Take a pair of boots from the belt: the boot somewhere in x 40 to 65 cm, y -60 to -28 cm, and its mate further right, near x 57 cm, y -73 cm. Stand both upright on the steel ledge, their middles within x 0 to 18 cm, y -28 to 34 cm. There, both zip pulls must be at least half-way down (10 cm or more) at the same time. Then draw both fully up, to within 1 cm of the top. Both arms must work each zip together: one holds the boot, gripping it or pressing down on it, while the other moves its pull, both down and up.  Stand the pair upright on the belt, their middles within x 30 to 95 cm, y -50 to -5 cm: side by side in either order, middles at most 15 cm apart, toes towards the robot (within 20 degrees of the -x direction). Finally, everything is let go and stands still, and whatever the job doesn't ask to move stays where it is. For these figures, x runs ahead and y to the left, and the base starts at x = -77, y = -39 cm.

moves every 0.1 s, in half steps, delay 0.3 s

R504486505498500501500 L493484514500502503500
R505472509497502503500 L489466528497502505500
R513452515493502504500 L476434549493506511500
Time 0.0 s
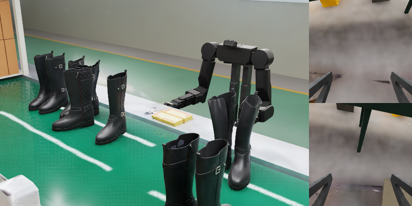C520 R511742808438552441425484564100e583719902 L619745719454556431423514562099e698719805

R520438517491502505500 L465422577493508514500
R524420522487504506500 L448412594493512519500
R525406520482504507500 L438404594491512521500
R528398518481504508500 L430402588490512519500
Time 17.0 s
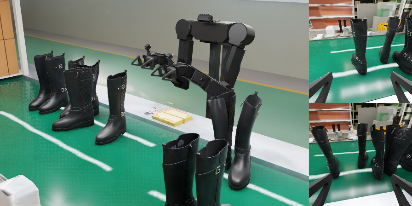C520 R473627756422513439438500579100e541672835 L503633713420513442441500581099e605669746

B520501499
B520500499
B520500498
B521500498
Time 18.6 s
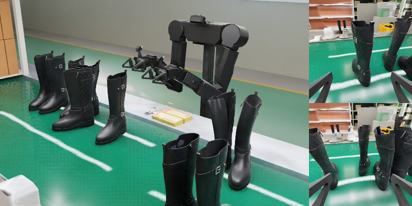C520 R460627743422513439439500579100e529672822 L490633700420513442442500581099e593669732

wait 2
L483500491
L466500480500498500500
L436500466e447470448
L419492450500496500500e431456430
L398486447493498498500
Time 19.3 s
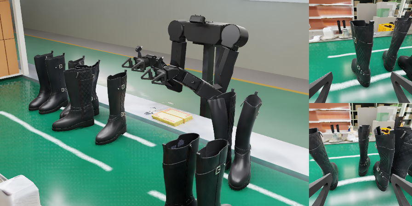C520 R460627743422513439439500579100e529672821 L488635699420514442442501581099e590667729

Re499498501 L432500476e448462458
L431510471503498497500
L422502468
L412502454e430438453
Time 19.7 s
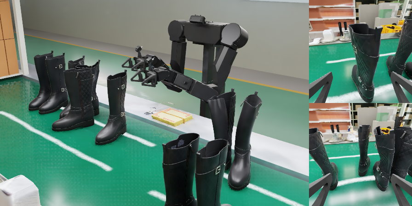C520 R460627743422513439439500579100e529672821 L474635687422514439439500579099e580661719

L428500460e443442455
L442500466493500495500
L460506483
L471510489
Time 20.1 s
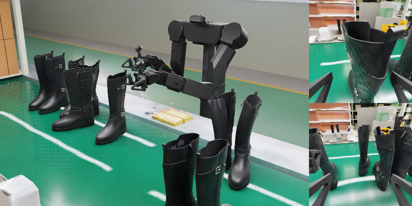C520 R460627743422513439439500579100e529672821 L459635678422513439438500579099e570653712

L479494503e482476486
L484484509e485480487
L487476512496504501500
L491484508
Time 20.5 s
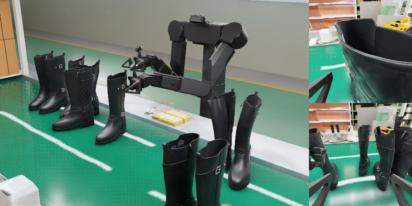C520 R460627743422513439439500579100e529672821 L456639674423516438437499578099e567648709

L493484507
L493484507
L494486505
L497492506
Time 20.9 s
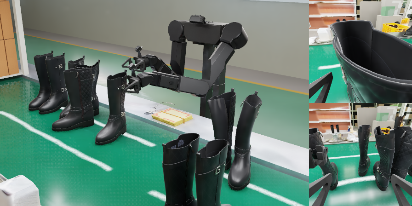C520 R460627743422513439439500579100e529672821 L455638676422515439438500579099e566647708

L498494504
L498494504
L499496501
hold
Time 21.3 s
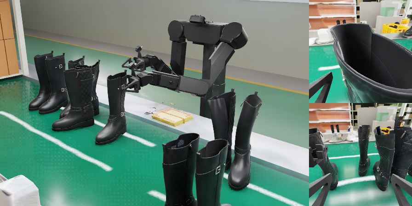C520 R460627743422513439439500579100e529672821 L454637676422514439439500579099e565647708

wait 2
L500498500500500500460
L500498500500500500460
L500498500500500500460
L500498500500500500460
L501498499500500500460
L500498500500500500460
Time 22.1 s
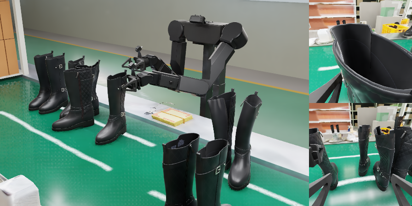C520 R460627743422513439439500579100e529672821 L454636676422514439439500579058e565646708

L500498500500500500460
hold
hold
hold
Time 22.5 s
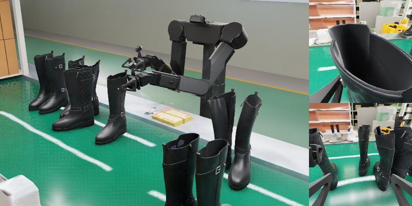C520 R460627743422513439439500579100e529672821 L454636676422514439439500579058e565646707

hold
L503480500
L503462500
L515434505
L527410508495502507460e507478461
L553386511494506511460e532482441
L573370509490512512460
L603384515489522518460
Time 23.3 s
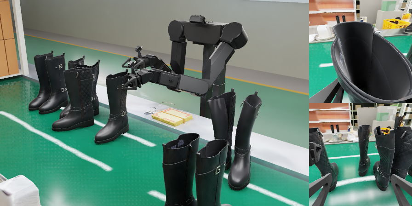C520 R460627743422513439439500579100e529672821 L457634677423521440438500579053e568646704

L621412522491532517490
L639452527497534511490
L645474522500534508490
R492500485500502500500 L642468513498534510490
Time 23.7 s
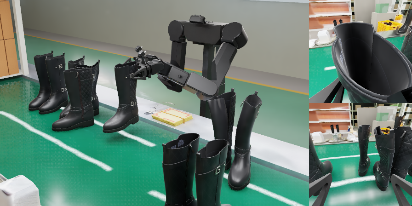C520 R460627743422513439439500579100e529672821 L473619680414517452451502587053e582646694

R484502468500506500500 L643452505495534515490
R474506442501512499500 L642448484495534515490
R471506421499512499500e474492415 L641462471494536511490
R465510399497514497500e465486402 L639474454493536507490
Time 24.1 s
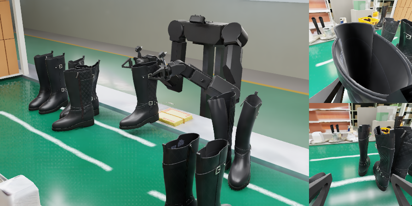C520 R458628742420513441441499581100e528672818 L498622685404519478478498597053e613646685

R458516389504516499500 L634480442494532505490
R454518388503516497500 L617486439496528504490e625418497
R454520393502518496500 L606494435497524500490e593428501
R447524421504520496500e452462424 L590494442500520503490
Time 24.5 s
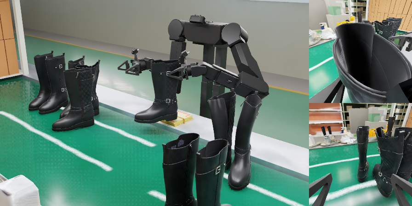C520 R451628727413512452452500588100e524670802 L524619683402515512512498599053e644634679

R446522435503520494500e442460439 L579492447499518501490
R445514458506518500500 L563490450501512501490
R446512476506518500500 L553488457500510503490
R461510490504514499500e460476483 L535480468500506506490
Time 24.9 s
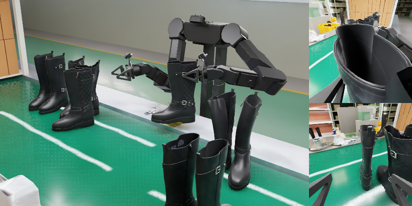C520 R443631710408513464464503593100e518665785 L543620676407516533533499594053e660621678

R473508492501510499500e459478491 L524476473500502506490
R485498489 L514474479500500506490
R487498498 L506474483497498506490
R493496501 L502474487498498507490
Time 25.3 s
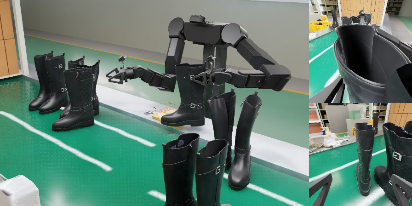C520 R435633707405514474474502596100e512660779 L551622672410517540540498592053e664617678

R494494500 L502474490498498507490
R494494500 L502474490497498506490
R494494500 L500474492497498506490
R496496501 L500476492497498506490
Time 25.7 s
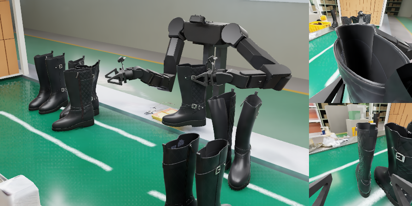C520 R435634707404514474474501597100e510659779 L551622671410516540540498592053e664616678

L503482494
L501490499
L500494500
L500496503
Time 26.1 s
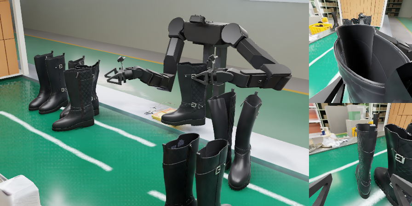C520 R434633707404514475475501597100e509659779 L551620670409515539539500592053e664616678

L500496503
L500496503
hold
hold
L500496503
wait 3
R480498496
R461498490
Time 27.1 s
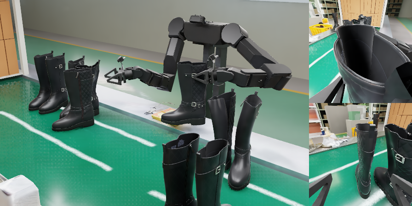C520 R434633707404514475475501597100e508659779 L552619670409515539539500592053e664615678

R429498484
R409500483501504499500e434452481
R402510484504506499500e431446481
R404512484507504502500
R427522483504502496500
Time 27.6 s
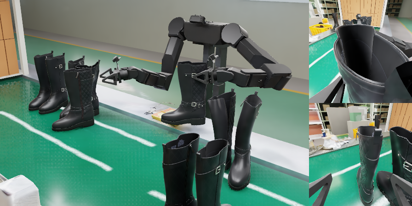C520 R423633703405514474474503596100e502654776 L552619670409515539539500592053e664615678

R438524489503502494500
R455518495
R467514500
R484510501
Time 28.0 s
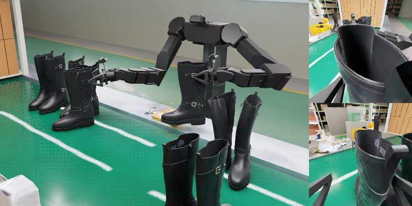C520 R407634699404512475475501597100e492646773 L552619670409515539539500592053e664615678

R494506503
R497502503
R497500503
R498500504
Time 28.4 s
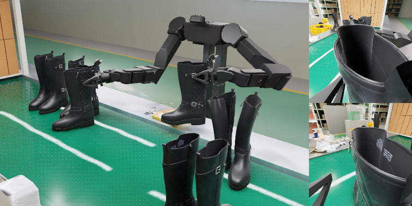C520 R403635699404514475475500597100e490643771 L552619670409515539539500592053e664615678

R498498504
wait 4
R500498500500500500460
R500500500500500500460
R500500500500500500460
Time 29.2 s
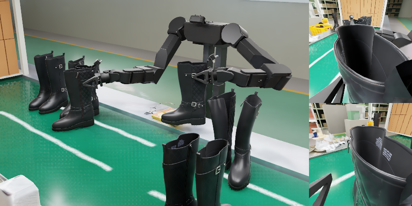C520 R403636699404514476476500597100e490643771 L552619670409515539539500592053e664615678

R501500499500500500460
R501498499500500500460
R501498499500500500460
R501498499500500500460
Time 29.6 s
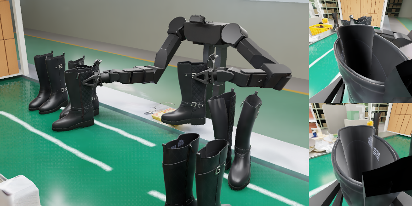C520 R403636699404514476476500597051e490643771 L552619670409515539539500592053e664615678

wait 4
R504480496
R509460495
R528436486
R545410475498498507490
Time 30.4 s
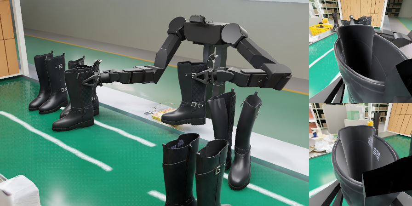C520 R403636699404515476476500597051e490642771 L552619670409515539539500592053e664615678

R577388478494486511490
R610370481490474512490
R631388516487460515490
R631414551488452514490e501560608
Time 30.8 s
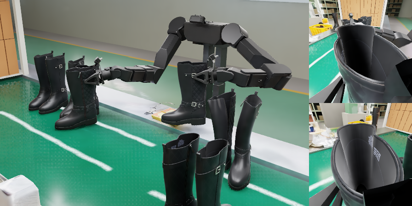C520 R412629698406523474472497596051e491645774 L552619670409515539539500592053e664615678

R626432585488450511490e494558638
R633434598490446512490
R649426595488440514490
R661422591485436513490
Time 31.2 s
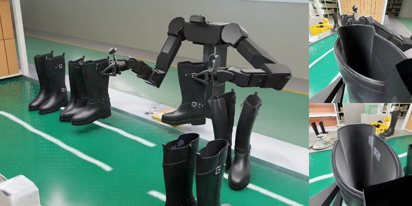C520 R431623701416523451450499586051e493652785 L552619670409515539539500592053e664615678

R653428593487430512490
R634438594488430511490
R587444586488440514490
R559450568488442511490
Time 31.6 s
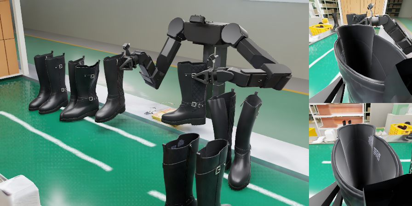C520 R458619714446522419417504556051e491657811 L552619670409515539539500592053e664615678

R548466559492446510490
R541476554495450507490
R532482544497456506490
R518490535498466504490
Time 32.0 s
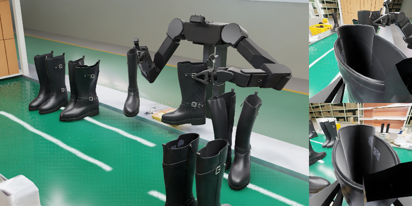C520 R474614727488516402401503513051e486651836 L552619670409515539539500592053e664615678

R509492527499474501490e486470529
R509494522499476499490
R505490514499484499490
R498490510499492501490
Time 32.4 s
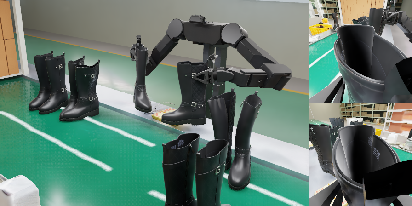C520 R482612734518515403402501482051e482642848 L552619670409515539539500592053e664615678

R498488507
R500486503
R499486501
R499486501
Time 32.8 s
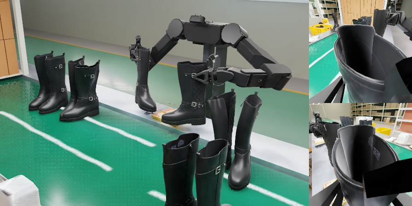C520 R483613736526516405403502474051e481640850 L552619670409515539539500592053e664615678

R499486501
R499488501
R500488500
R500490500
